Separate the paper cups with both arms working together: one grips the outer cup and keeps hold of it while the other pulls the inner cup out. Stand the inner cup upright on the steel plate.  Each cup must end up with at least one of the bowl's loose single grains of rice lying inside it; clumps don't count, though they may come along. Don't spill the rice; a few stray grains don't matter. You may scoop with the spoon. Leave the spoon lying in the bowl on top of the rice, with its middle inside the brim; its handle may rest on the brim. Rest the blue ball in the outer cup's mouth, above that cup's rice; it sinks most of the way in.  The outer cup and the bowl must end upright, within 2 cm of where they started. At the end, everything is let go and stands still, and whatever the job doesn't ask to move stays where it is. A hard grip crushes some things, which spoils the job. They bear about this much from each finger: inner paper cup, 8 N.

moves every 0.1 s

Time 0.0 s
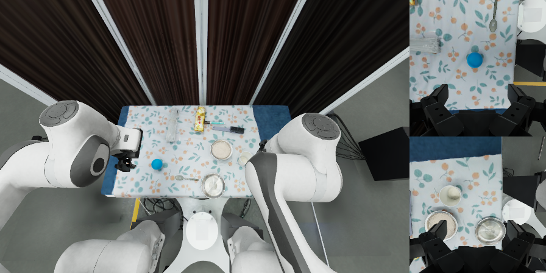C568 R555649279499600497494497400085e550563163 L431647288502600502498502400085e425563169

R502505503498508503500 L510503501500499499500
R503509505496515505500 L521507502500497499500
R506513509495517506500 L529511503500497499500
R505513511495517506500 L529511504501497499500
R505513510495517506500 L528510504501496498500
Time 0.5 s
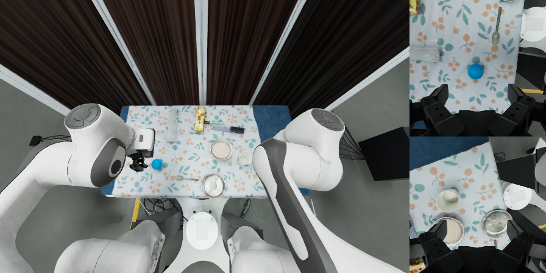C568 R557654281489599492470489405085e550560171 L441651289504600502502502400085e425562171

R505513510495517505500 L528509503500496498500
R505513510494517504500 L529510503500497498500
R504513510493517505500 L529510504500497498500
R506513510493517505500 L529510503500497498500
R506513510493517504500 L529510503500496498500
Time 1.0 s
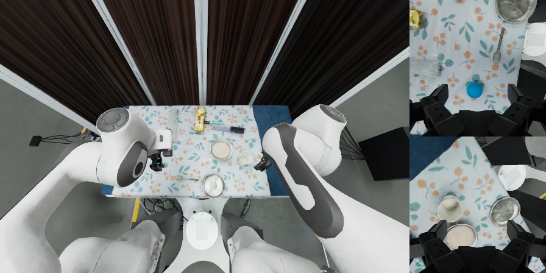C568 R561662286476596486440474425085e551556186 L457656290507600503509502400085e426560177

R505513509492516504500 L529509504501496498500
R504513510491516504500 L529509504501497499500
R506513510491516504500 L528510503500497499500
R505513510491516503500 L529510503500496498500
R505512509490516503500 L529510504500496498500
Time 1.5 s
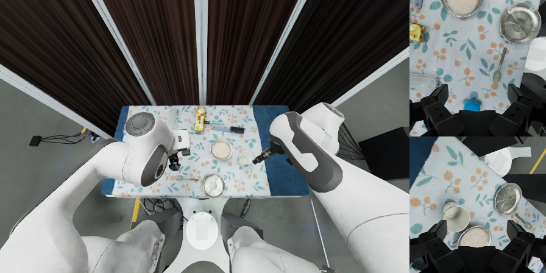C568 R563668290465592481424461449085e554555200 L470661292510599504516502401085e427558183

R505513510490516503500 L529510504501497498500
R506513510489515503500 L529510504500497498500
R505513509489515502500 L529509503500497498500
R505512510489515502500 L529509503500497498500
R505512510489515502500 L529509503501496498500
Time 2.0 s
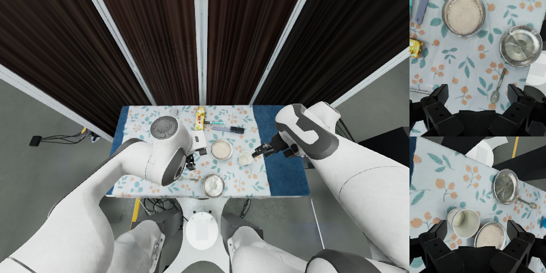C568 R566676295454585474415450486085e559558216 L487666293513599506522503402085e431556192

R506513509488514502500 L529511503500496498500
R506513510487514502500 L530510503500497499500
R505513510487514501500 L530510504500497498500
R505512510487513501500 L528509504501496498500
R505513510487513501500 L527510504500496499500
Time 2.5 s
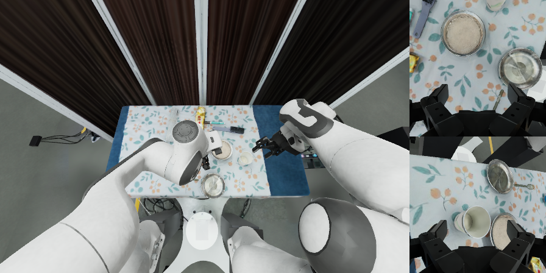C568 R569683299445577468417449522085e564564231 L502671294516599507529502404085e435556202

R505513510486513501500 L529510503500497499500
R505514509486513501500 L529510504500497499500
R504513509486512501500 L528510504501497498500
R504514509485512500500 L528510504501497499500
R504514508485511500500 L529510504500496499500
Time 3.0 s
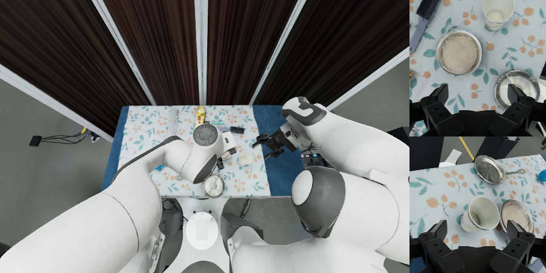C568 R571691303436567463426459554085e568572244 L517676295518598509534502406085e440557213

R503515508485511500500 L529510504500496499500
R503515508485511500500 L528510504501497498500
R503515507484510500500 L528510503501497498500
R502515506484510500500 L529510503500497498500
R501516506484510499500 L529509504500496499500
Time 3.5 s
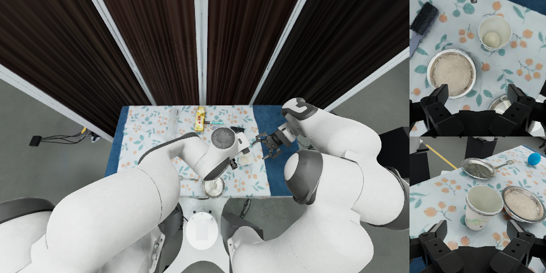C568 R572699306429556458439480577085e573584255 L531681297520597510540501408085e444560225

R500516505483510499500 L529510505500496499500
R497516502483509499500 L529510504501497499500
R496516501483508500500 L528510504501497498500
R496513500491504500500 L528510504501496498500
R496510500 L527511504500497499500
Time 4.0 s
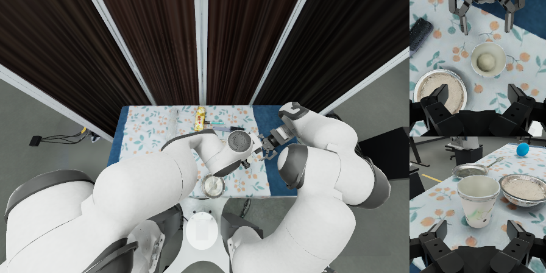C568 R570707306424546455449500586085e575594263 L546686298523597512546500411085e450565236

R497504499 L517507503
R498501499 L513506503500498500500
Re493501503 L512505503501497499500
Re492501504 L517508502
L513507502
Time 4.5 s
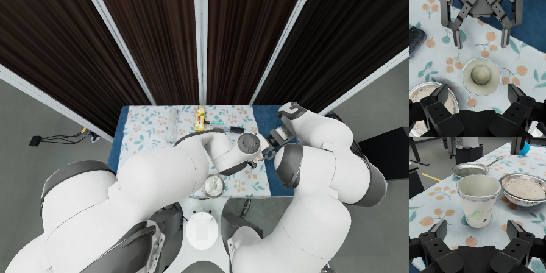C568 R570707306424547455449500586085e574594263 L554690299523596513549500413085e455569240

R499502501 L507505503500499500500
L505504502
L506507501
L507507502500499500500
L506506501
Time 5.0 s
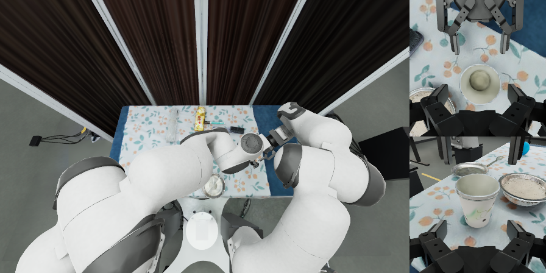C568 R570708306424547455449500586085e573595264 L557692299523596513550500413085e457571242

Re492501503 L506505501501499499500
Re492501503 L504503501
L502502501
hold
hold
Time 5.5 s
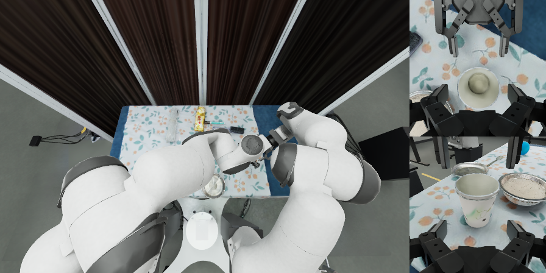C568 R570708306424547455449500586085e572595265 L558693299524596514550500414085e459572243

hold
hold
hold
hold
hold
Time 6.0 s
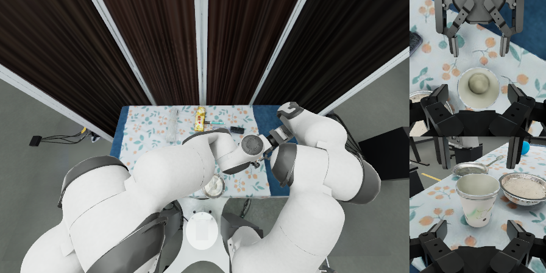C568 R570708306424547455449500586085e572595265 L558694299524596514551500414085e459572243

hold
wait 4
R491503495 L500504500
R483505491 L500507500500502500500
R486505492 L501506500
R490503495 L501504501
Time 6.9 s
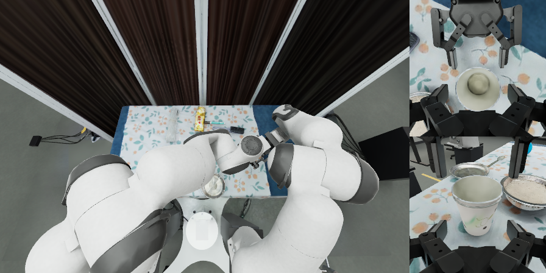C568 R565710303424546455449500586085e569594264 L558696299524596513549500413085e459573244

R492502495 L500502501
R489503493 L500504500500501500500
R489503495 L501504500
R494501498 L501502500
R496501497 L501501500
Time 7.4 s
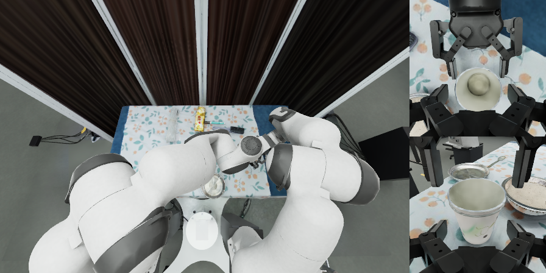C568 R561711301424546455449500586085e567592264 L558697299524596513548500413085e460574245

R495502496e493499501 L500502500500501500500
R494502496e491498501 L500504500
R493502497 L500504500
R496501498 L501502500500501500500
R499501499500501500460
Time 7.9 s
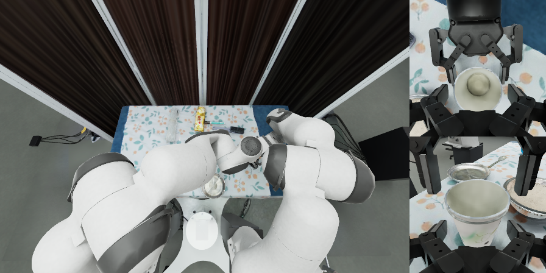C568 R558712299424546455449500586083e564592264 L558699299524596513547500412085e461575245

R500500500500501500460
R500500501500500500460
R500500500500500499460
R500500500500500499460
R500500500500500500460
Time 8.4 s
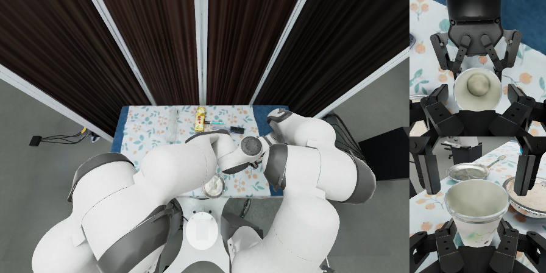C568 R558712300424547456450500587057e564591264 L559699299524596513547500412085e461575245

R500500499500500500460
R500500500500500500460
hold
L500500500500500499481
L500500500500500499481
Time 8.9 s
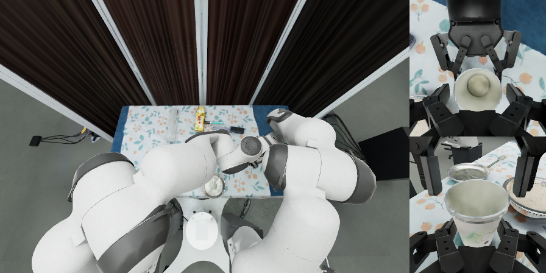C568 R558712300424547455450500586057e564591264 L559699299524596513547500412082e460575245

L499500500500500500485
L500500500500500500494
hold
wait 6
L500494500
L500489500
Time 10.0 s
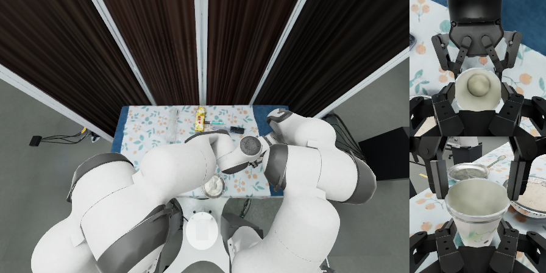C568 R558712300424547455450500586057e565591264 L559697300525596513547500412066e460574245

L499478500499500500500
L498471500498500499500
L497462501497501498500
L496458500497501498500
L495462501497500499500
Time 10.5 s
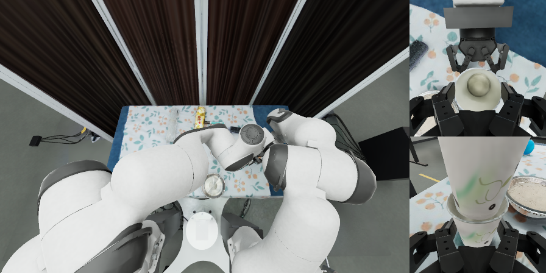C568 R558712300424547456450500586057e565591264 L558680301528596510547496412066e453568240

L495467503
L497485503
L498496501
L500503498
hold
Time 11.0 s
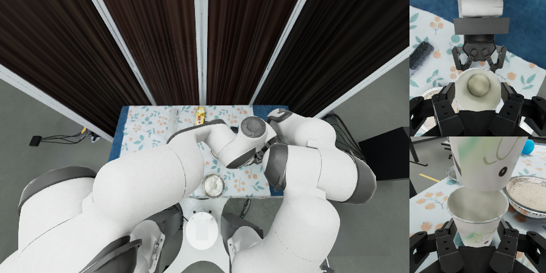C568 R558712300424547456450500586057e565591264 L557674301527596509547495412066e451566237

hold
hold
R500500500500500500528 L492502493
R501500500500500500528 L483504486
R501500500500500500528 L476505480
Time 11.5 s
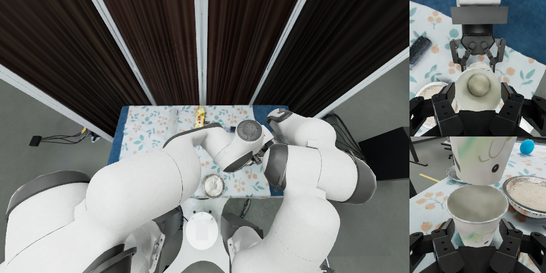C568 R558712300424547456450500587068e565591264 L552675298527596509547494412066e449564233

R501500500500500500521 L475505479
R504495502500500500513 L476506479
R507490504 L475507479501501500500
R512479506 L475507479
R513472506 L476507479501500501500
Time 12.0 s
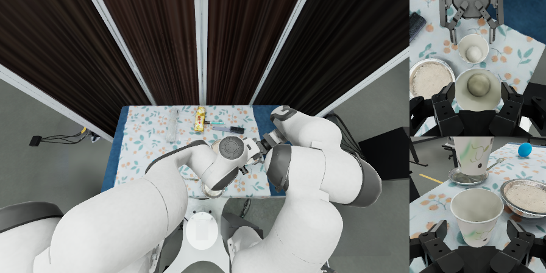C568 R562706302424547456450500587085e565589262 L539678287527596509546495412066e445559221

R511468506507496501500 L476507479
R508468504514492501500 L477507479
R503473501516491500500 L476508479501500500500
R500479498516491500500 L476508479
R498487496516490501500 L476508480502500500500
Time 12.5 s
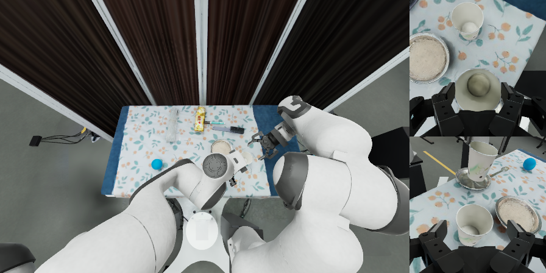C568 R564692304429557458438478575085e564578252 L527683276526596510546497412066e441557209

R497491496516490501500 L476508480
R494493497516490500500 L476509480
R492494498515489500500 L477509480
R490496498514489500500 L480513483501500501500
R491500499513491500500 L484516486
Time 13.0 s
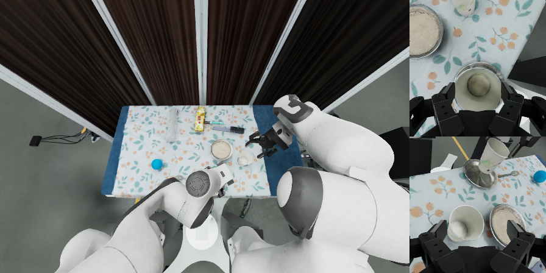C568 R561688303437568463425459552085e561570244 L515689266525596512546499411066e438556200

R494501498509494499500 L491513492
R494501498507494499500 L497513496
R495501500507494500500 L499513499
R495502500506495500500 L499514499
R496501498505496500500 L499511499
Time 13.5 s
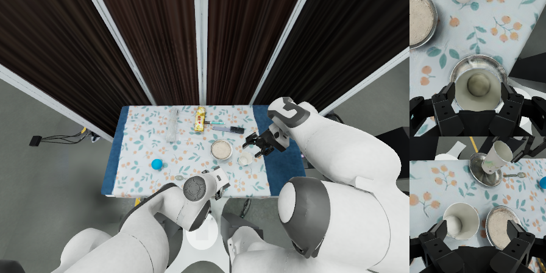C568 R558689303441573465420454538085e559567239 L513696265524596512547499412066e440556205

R497500499504496500500 L500508499
R498500499502498500500 L500505499
R497501500504497500500 L500505500
R496501500506494499500 L501506500
R493501499507493499500 L501508500
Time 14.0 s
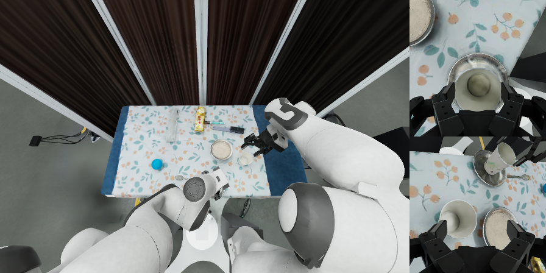C568 R556689303444576467417451527085e558566237 L513699264525596512547499412066e442557209

R493501499507494499500 L501507500
R498501499504497500500 L501503500
hold
hold
hold
